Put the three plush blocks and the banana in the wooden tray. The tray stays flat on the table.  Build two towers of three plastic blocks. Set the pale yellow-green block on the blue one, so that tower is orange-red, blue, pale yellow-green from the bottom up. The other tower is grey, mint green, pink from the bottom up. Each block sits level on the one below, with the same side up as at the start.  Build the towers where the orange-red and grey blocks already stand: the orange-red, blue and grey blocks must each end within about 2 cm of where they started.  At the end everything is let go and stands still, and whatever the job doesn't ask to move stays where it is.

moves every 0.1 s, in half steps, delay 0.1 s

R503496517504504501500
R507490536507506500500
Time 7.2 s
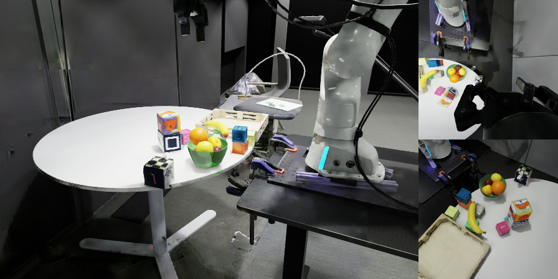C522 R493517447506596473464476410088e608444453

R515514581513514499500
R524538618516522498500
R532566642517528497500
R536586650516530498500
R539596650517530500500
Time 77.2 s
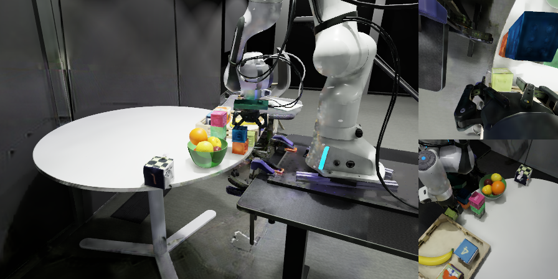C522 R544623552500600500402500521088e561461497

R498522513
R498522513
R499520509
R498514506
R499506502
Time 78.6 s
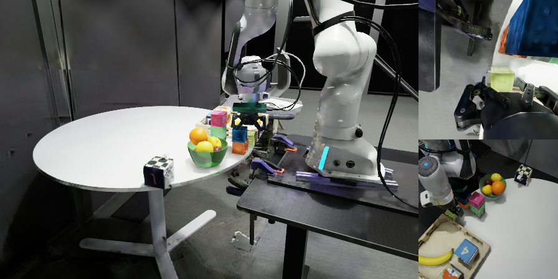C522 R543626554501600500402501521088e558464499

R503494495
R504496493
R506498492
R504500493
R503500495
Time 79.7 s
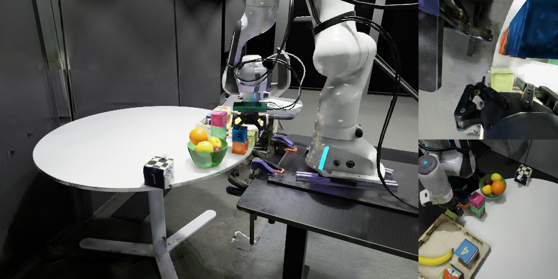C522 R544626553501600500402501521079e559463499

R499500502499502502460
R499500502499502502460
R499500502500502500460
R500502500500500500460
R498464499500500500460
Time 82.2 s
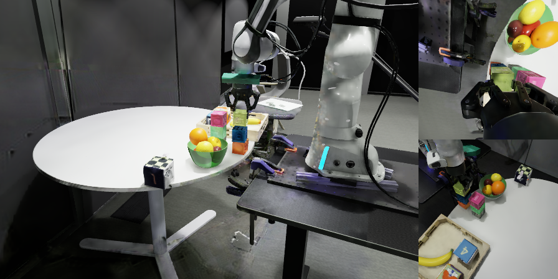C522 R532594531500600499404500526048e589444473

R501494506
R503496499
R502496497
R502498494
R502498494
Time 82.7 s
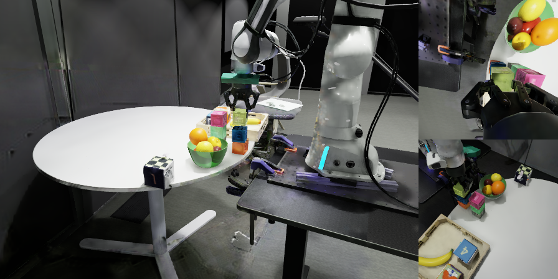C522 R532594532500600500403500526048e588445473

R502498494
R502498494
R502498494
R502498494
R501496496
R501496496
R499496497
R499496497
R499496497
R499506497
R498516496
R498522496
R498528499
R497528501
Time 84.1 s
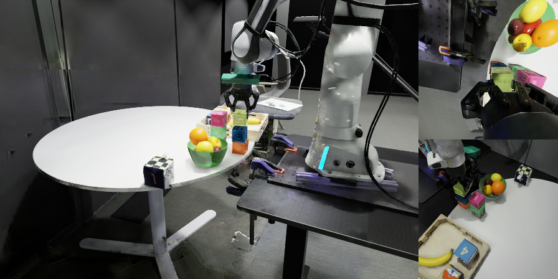C522 R532595531500600499403501526048e588445473

R497528505
R497526508
R499524509
R498524511
R498522511
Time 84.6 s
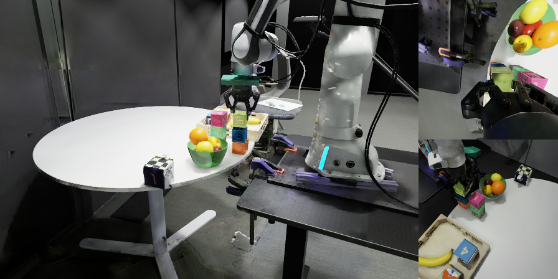C522 R532595530500600499404500526048e586445474

R499520509
R500516507
R499508504
R498500503
R496494502
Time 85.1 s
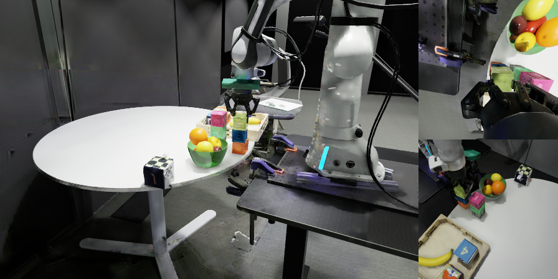C522 R532599531500600500403500526048e583446475

R496494502
R496494502
R497496501
hold
hold
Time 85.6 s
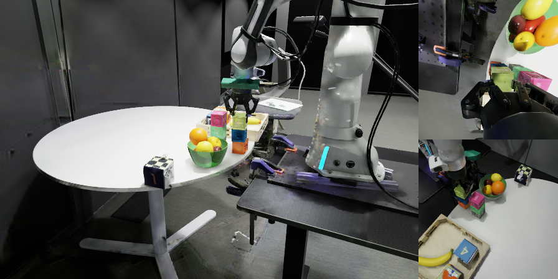C522 R532598532500600500403499526048e583446475

hold
R502498497
hold
R501498498498500499540
R501498498498500499540
R501496498500500500540
R501498498500500500533
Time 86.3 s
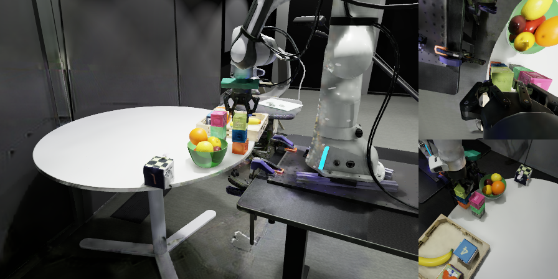C522 R532598532500600500403500526074e583445475

R498472496500500500520
R496446492500500500507
R469432471
R445424449
R417440419
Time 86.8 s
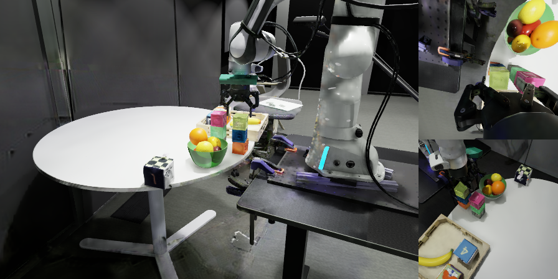C522 R528592529501600498403501526088e586445473

R398458402504504501500
R389482393
R384500390504504498500
R383514394502506497500
R381526398502506497500
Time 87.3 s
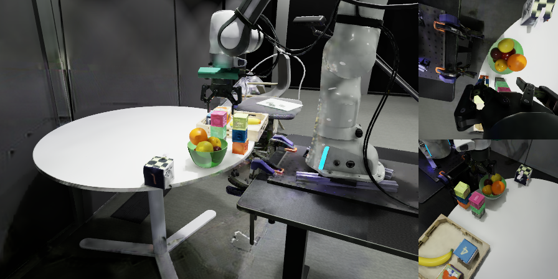C522 R507586509498600499403499525088e586444468

R379538404501508496500
R375548406501508496500
R373556406501508496500
R370562407502508497500
R370570407502508497500
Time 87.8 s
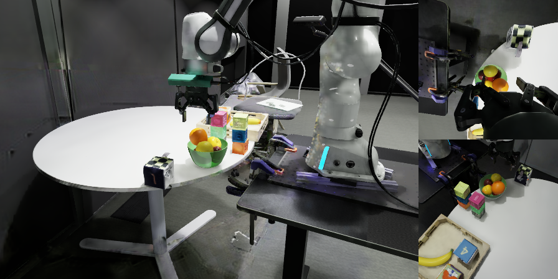C522 R486590488499600498404500527088e572447465

R370574407504508498500
R375584410503508499500
R377592414503508499500
R400598434502508501500
R420604453502508501500
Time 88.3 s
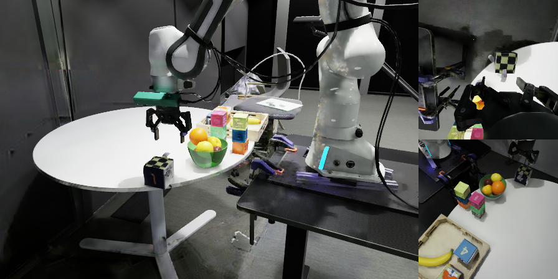C522 R464602469501600499404501528088e552456461

R450582478502506501500
R470556494502506501500
R483530500502506501500
R489514502501506503500
R492508502501506503500
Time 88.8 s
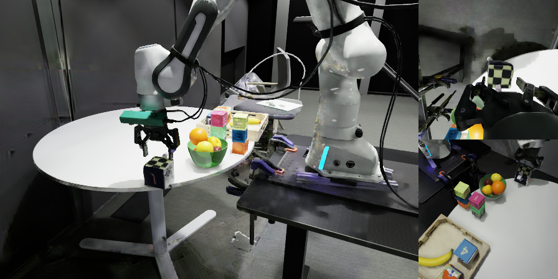C522 R460609467501600499404501528088e543463460

R496510502501506503500
R497510501
R499512502
R502510501
R503508499
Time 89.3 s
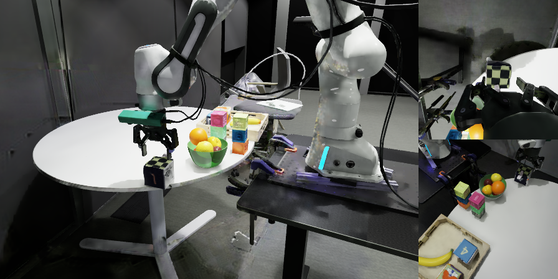C522 R459610467500600499405500531088e542463460

R503504499
hold
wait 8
R502510501
R501522503
R501534503
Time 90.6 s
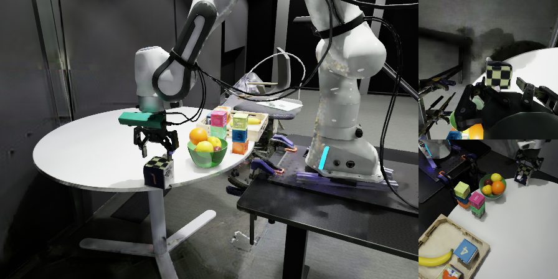C522 R459611467500600499405500531088e541464460

R501546503
R499554502
R497556501
R494544501
R492530502
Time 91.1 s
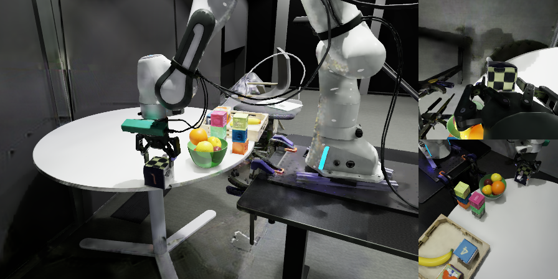C522 R460618468500600500405500531088e539466460

R490516500
R490510500
R488508499
R490508500
R493508500
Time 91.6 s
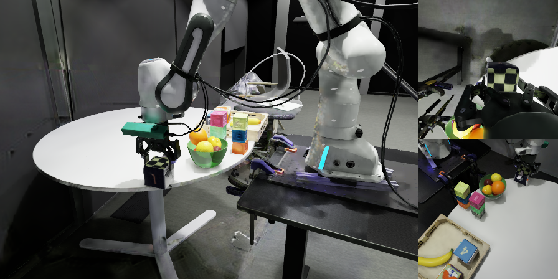C522 R460619468499600500405499531088e537468460

R497508501
hold
hold
R503496499
R503494499
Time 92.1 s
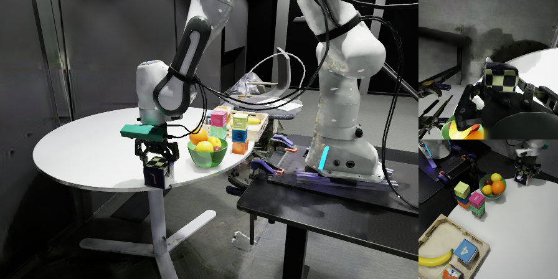C522 R459621468500600499405500530088e536469460

R503494499
R503496499
R503496499
R503496499
R503496499
R502496501
R502496501500500500460
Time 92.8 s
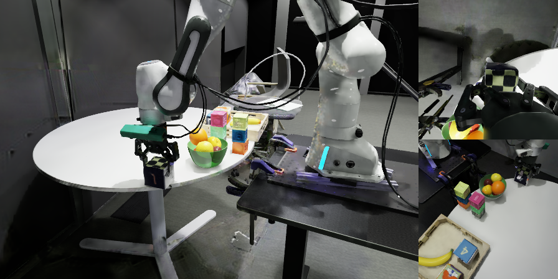C522 R459621468500600499405500530087e536469460

R502494501500500500460
R502494501500500500460
R502496501500500500460
R503464502500500500460
R503428502500500500460
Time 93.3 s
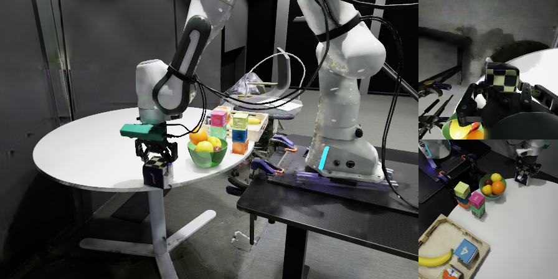C522 R459620468500600499405500530076e538467460

R513380513
R522344525
R544332549
R565336571
R587358593504500501490
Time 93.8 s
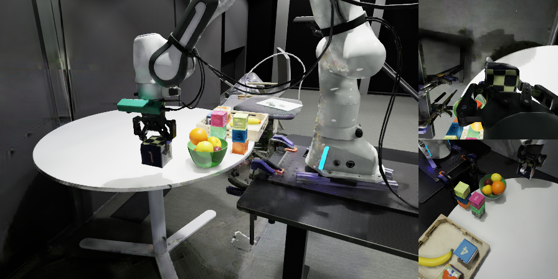C522 R460596472500600497405501531076e551458462

R599380611
R606402625507500500490
R609416632507500500490
R608430636507498500490
R608440636507498500490
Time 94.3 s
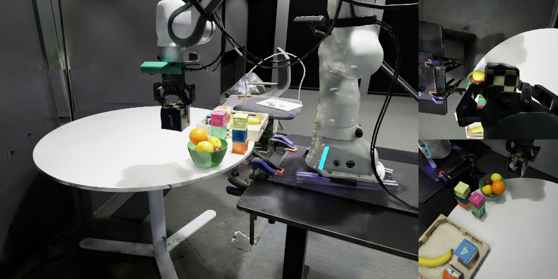C522 R476576494500600497405501532076e571447466

R609450639507498500490
R609458642507500500490
R608468643507500500490
R608474643507500500490
R608484643507498500490
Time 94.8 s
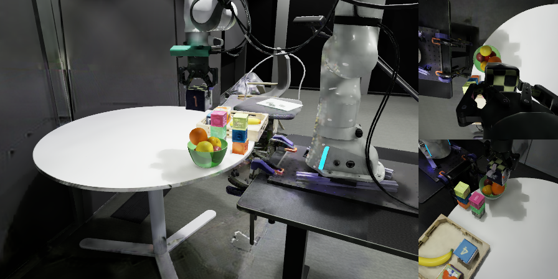C522 R497569523499600496406501533076e585444470

R607492645508498498490
R607502645507498497490
R607508645507498497490
R603520647508500496490
R597532653508500496490
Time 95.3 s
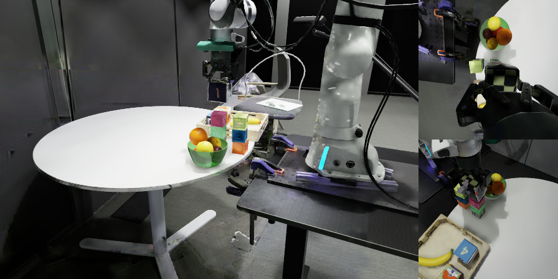C522 R516568546498600496406500533076e587445473

R588552656508500496490
R580570660508500496490
R573594656509502494490
R570612654508502491490
R559634634508502491490
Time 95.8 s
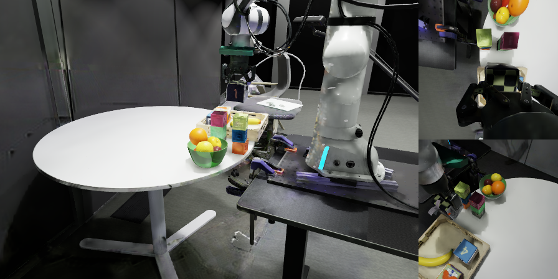C522 R535580570496600496406498533076e578449483

R551650621508500491490
R532648592508500491490
R517640567506500492490
R503598548506500495490
R497556537506498495490
